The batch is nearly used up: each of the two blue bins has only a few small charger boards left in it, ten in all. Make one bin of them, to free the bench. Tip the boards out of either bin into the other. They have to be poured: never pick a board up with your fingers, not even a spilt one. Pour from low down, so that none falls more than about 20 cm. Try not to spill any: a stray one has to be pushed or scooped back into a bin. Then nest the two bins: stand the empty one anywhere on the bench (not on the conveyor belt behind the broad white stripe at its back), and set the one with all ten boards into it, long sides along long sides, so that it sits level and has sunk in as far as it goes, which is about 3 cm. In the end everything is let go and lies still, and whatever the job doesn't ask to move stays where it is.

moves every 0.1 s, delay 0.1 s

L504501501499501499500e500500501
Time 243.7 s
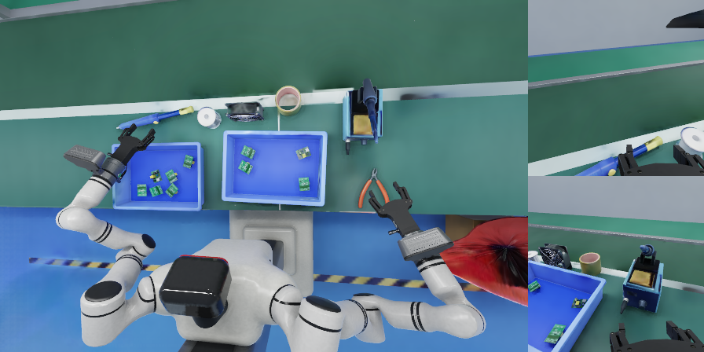C599 R556690235470560574593500537062e542670155 L371690283521558578596500474062e373678187

L516503503497502496500e500499506
L532506504494504492500e501498511
L546509504491506490500e502496517
L557512502487507488500e502494522
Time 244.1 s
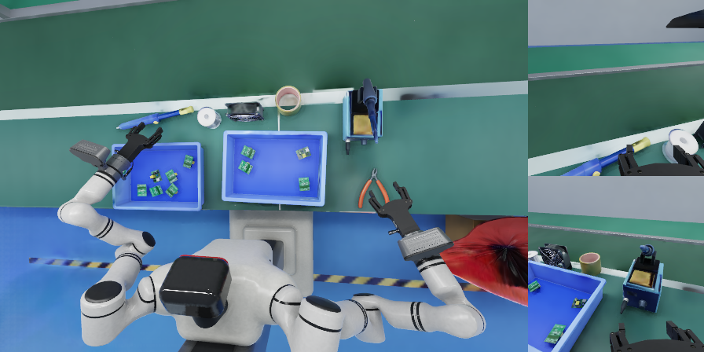C599 R556690235470560574593500537062e542670155 L383693284531562572595487470062e374677191

L565513498484508488500e503492526
L567514492481509490500e505490529
L566515486479508493500e507488531
L562515480477507496500e508486532
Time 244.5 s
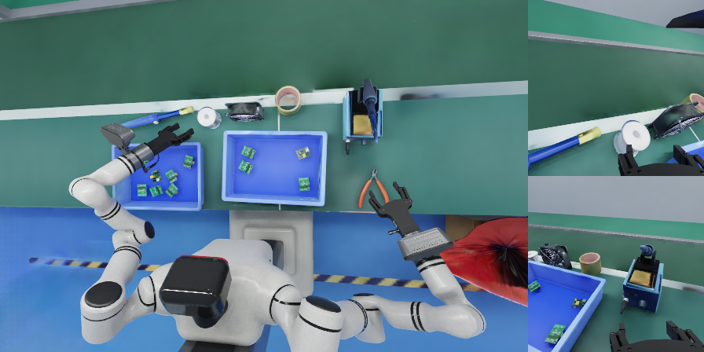C599 R556690235470560574593500537062e542670155 L411699281549572549587463468062e376674202

L553516475477505500500e510484531
L543515471477503505500e511483530
L532515470478501509500e512481529
L520513473481499512500e513481527
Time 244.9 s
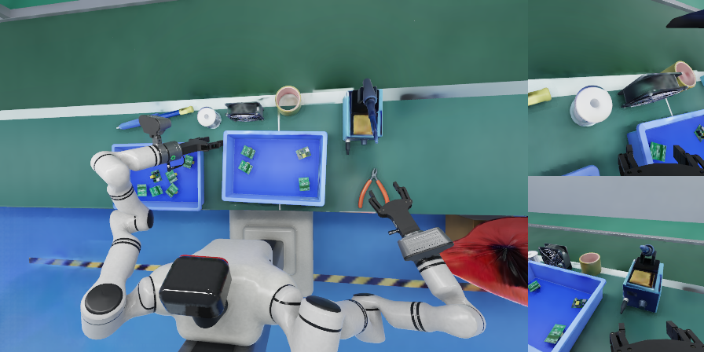C599 R556690235470560574593500537062e542670155 L430707269546586520588457479062e380667214

L510511476484497513500e514482523
L503508480487496514500e513482520
L498506484490496514500e512483517
L495503489493496512500e510486514
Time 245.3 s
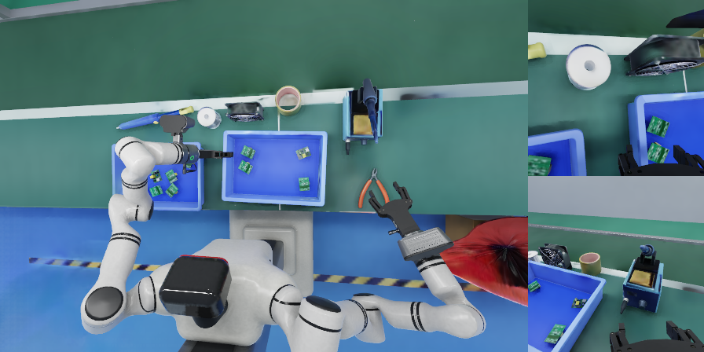C599 R556690235470560574593500537062e542670155 L433711260528596503596472493062e385660222

L494501492495497510500e508489510
L495500496498498506500e505493506
L497500499e501498502
L498501500
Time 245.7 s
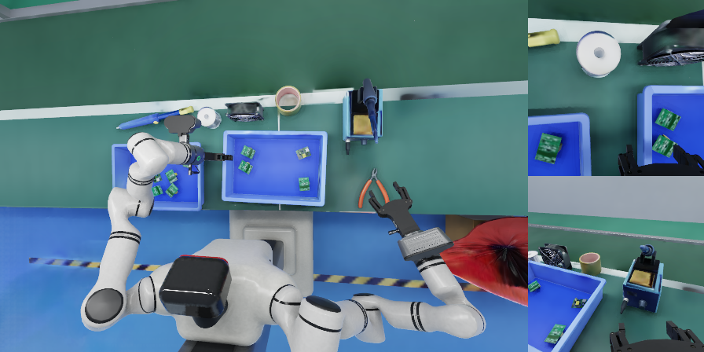C599 R556690235470560574593500537062e542670155 L431711258520598500598480497062e387657225

hold
hold
hold
L502512500499500501474
L504521500499500501474
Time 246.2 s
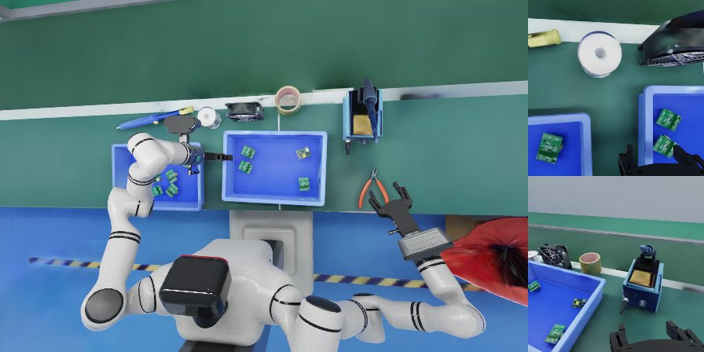C599 R556690235470560574593500537062e542670155 L431712258519598500598481497057e387657225

L507522500500500499484
L506517500e493503497
L505514500e492500499
L503510502
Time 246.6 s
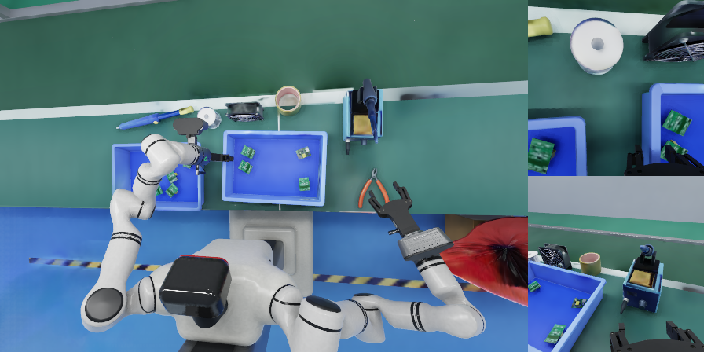C599 R556690235470560574593500537062e542670155 L433721258519598499598481497037e387660223

L502509501
L503508500
L503507500
L503506501
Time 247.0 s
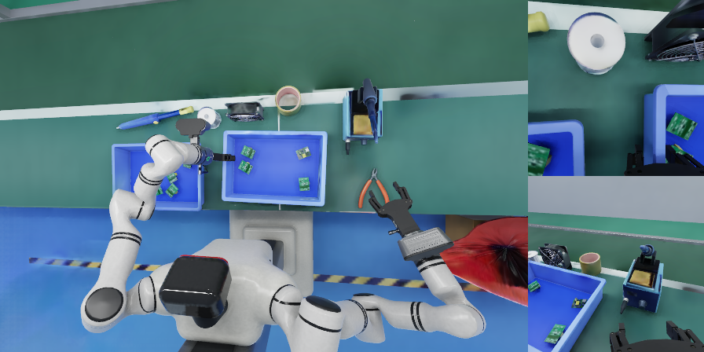C599 R556690235470560574593500537062e542670155 L433724258519598499598481497037e386660223

L503506501e496498501
L503507500e495497501
L502503501
hold
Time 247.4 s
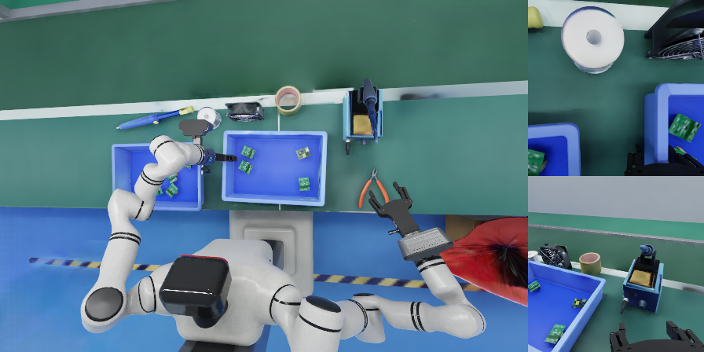C599 R556690235470560574593500537062e542670155 L434726258519598499598481497037e385660223

hold
hold
hold
hold
hold
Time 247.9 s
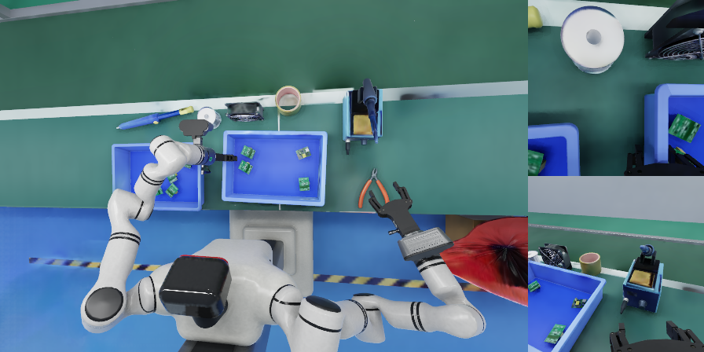C599 R556690235470560574593500537062e542670155 L434726258519598499598481497037e385660223

hold
L500500501500500500463
L500500501500500500463
L500499500500501500476
L500500500500501500495
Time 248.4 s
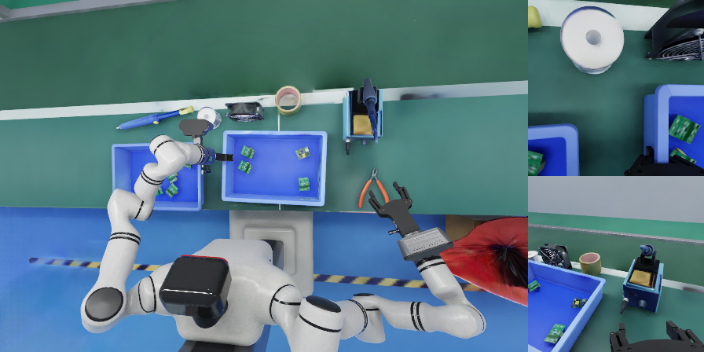C599 R556690235470560574593500537062e542670155 L434726258519598499598481497005e385660223

hold
hold
L500489500
L500479499
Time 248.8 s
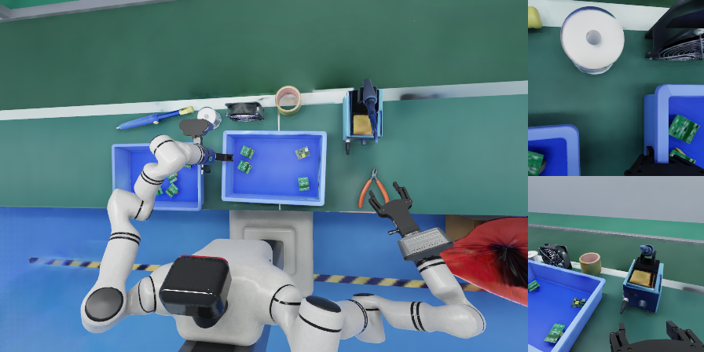C599 R556690235470560574593500537062e542670155 L434725258519598499598481497005e385658224

L500464501
L498456502501502500496
L494463506503503501495
L490474507503503501495
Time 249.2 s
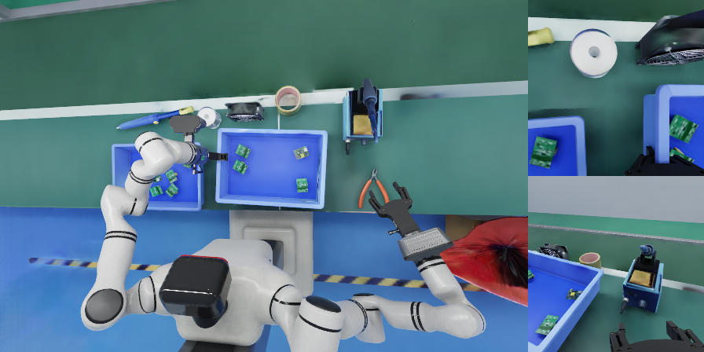C599 R556690235470560574593500537062e542670155 L433710259518598500598482494006e384653227

L492488505e490488505
L498496502e492493502
L502499501
L503499502
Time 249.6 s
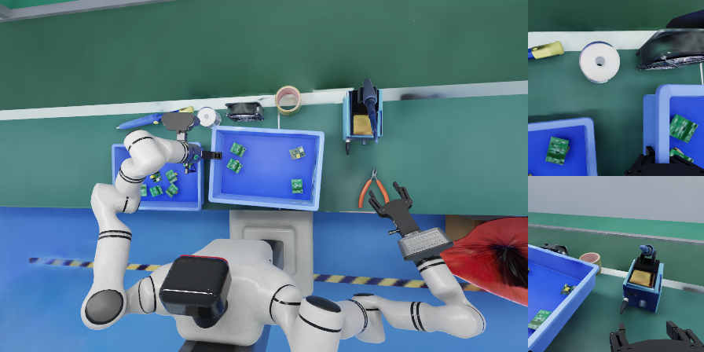C599 R556690235470560574593500537062e542670155 L430708260517599501598483492006e382650229

L503499501
L502499501
hold
hold
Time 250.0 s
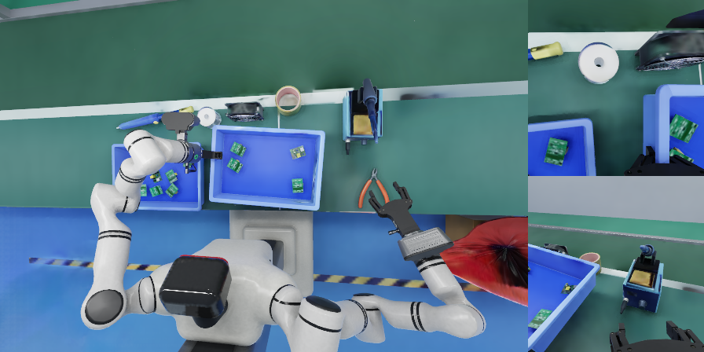C599 R556690235470560574593500537062e542670155 L431707260518598501598482492006e381649229

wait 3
L493492506502502500495
L485485511504504499495
L472474519508506500495
L463469521509508501495
L458466524511508502495e465472499
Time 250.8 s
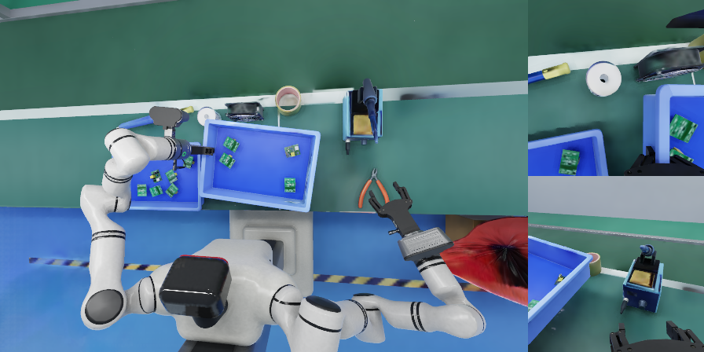C599 R556690235470560574593500537062e542670155 L424700266520598508597482483006e376645229

L458466522511508503495e464471496
L457465523512507503495
L458464523513507503495
L458465521513508504495
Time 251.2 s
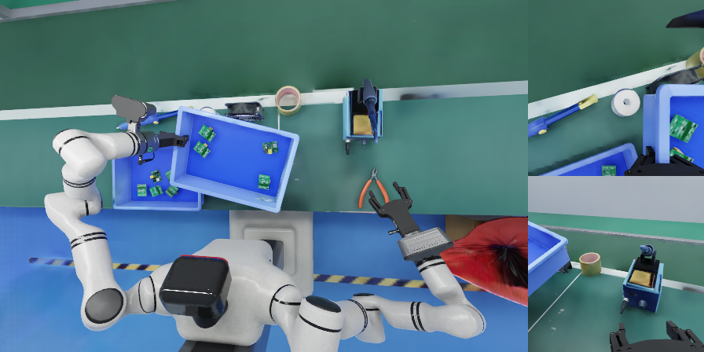C599 R556690235470560574593500537062e542670155 L406684276518595523594490466006e362635226

L458465519514507504495
L457464517514507504495e469480480
L457464516514507505495e471480478
L456462515515506505495
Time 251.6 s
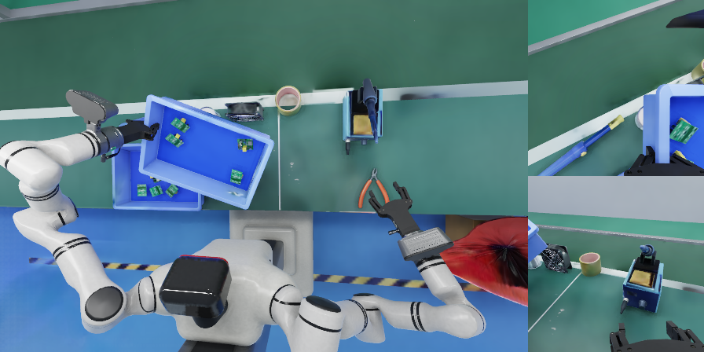C599 R556690235470560574593500537062e542670155 L392671282518591538589502455006e352628221

L457462514515507505495
L457464511515507506495
L458464510515506506495
L459465507515506506495
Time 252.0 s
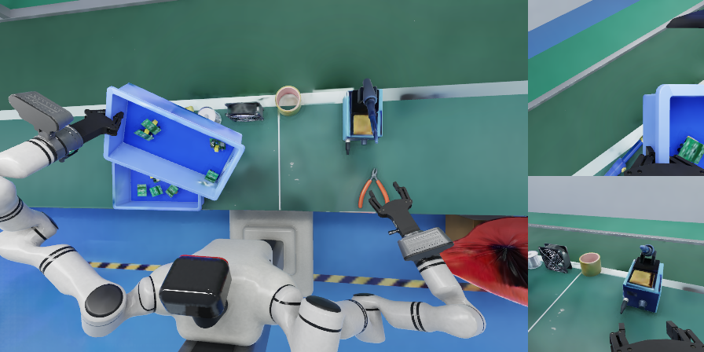C599 R556690235470560574593500537062e542670155 L374653289517580558581522445006e342624210

L460467505516505505495
L462471502516505505495
L464474500515505505495
L467477495515505504495
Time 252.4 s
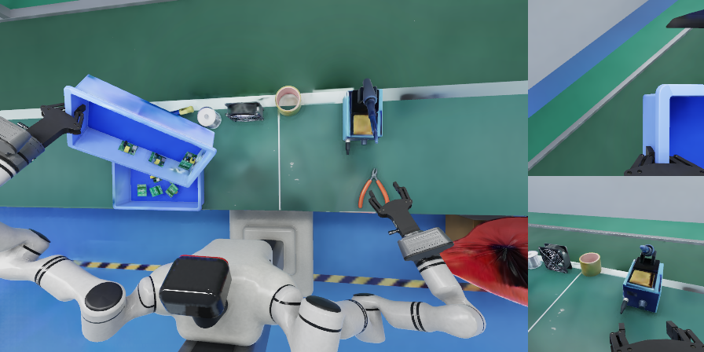C599 R556690235470560574593500537062e542670155 L359639290518566573572542445006e336627198

L469479493516505503495
L473483488517505501495
L475484484517505499495
L478487478516505498495
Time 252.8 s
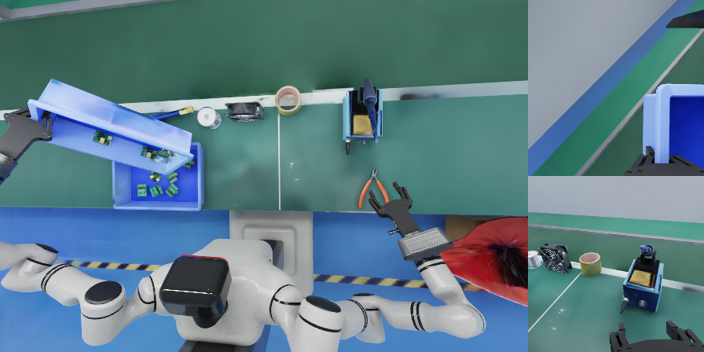C599 R556690235470560574593500537062e542670155 L348628285523545586565559452006e335636188

L480489475517505497495
L483492471517504496495
L485495469515504495496
L491499479509503496496
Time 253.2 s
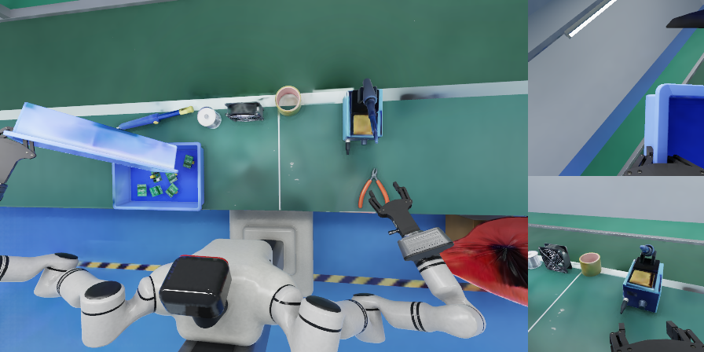C599 R556690235470560574593500537062e542670155 L341622274530521593564568464005e338648179

L493502477509502496496
L493499469513503497496
L493503474510502496496
L496505474510502497496
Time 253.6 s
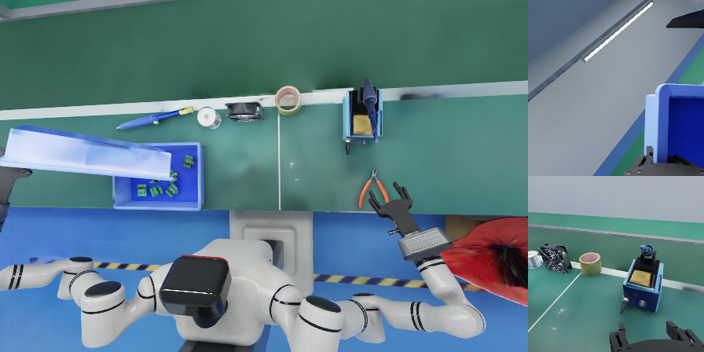C599 R556690235470560574593500537062e542670155 L338622264533506594565571473005e343657174

L497504467512502497496
L496506469511502496496
L499508469511502497496
L500509466512501498496
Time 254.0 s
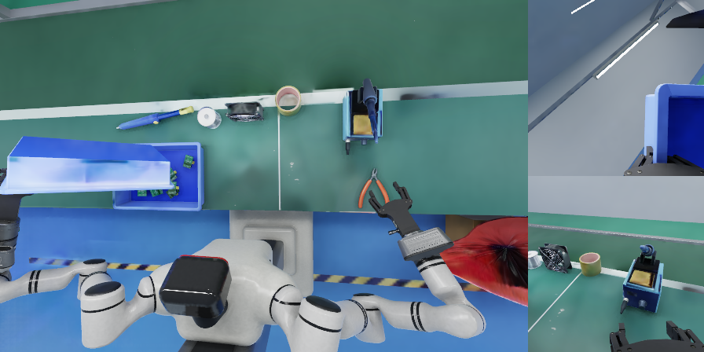C599 R556690235470560574593500537062e542670155 L336622251535488593566573484005e349664170

L501510466512501497496
L502510468511501497496
L504509470510500498496
L504509474508500498496
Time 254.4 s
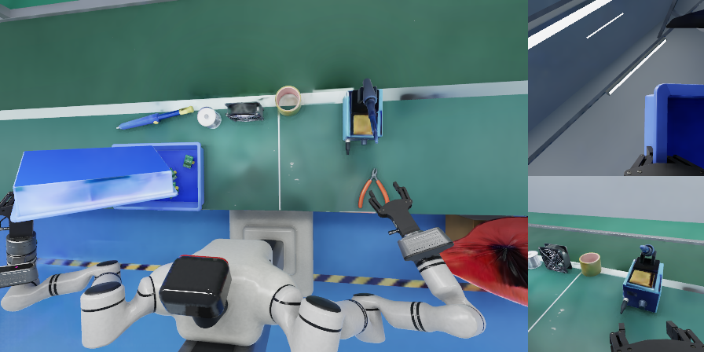C599 R556690235470560574593500537062e542670155 L336625238535472590567574497005e355669167

L503508480507500498496
L503505485505500499496
L503504487504500499496
L503504489504500500496
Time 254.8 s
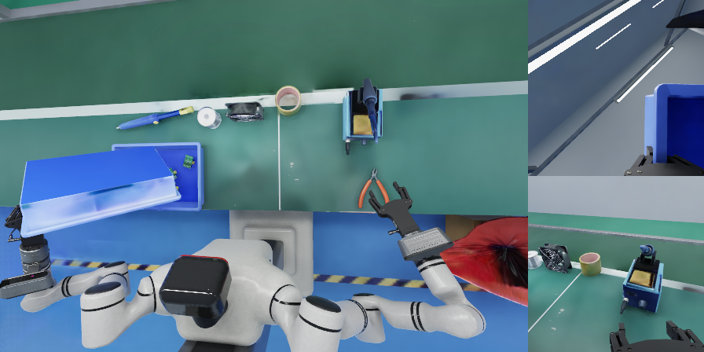C599 R556690235470560574593500537062e542670155 L337627231534465587568573503005e359672166

L503504491
L503503492502501499496
L502503492503500499496
L502503493e505501489
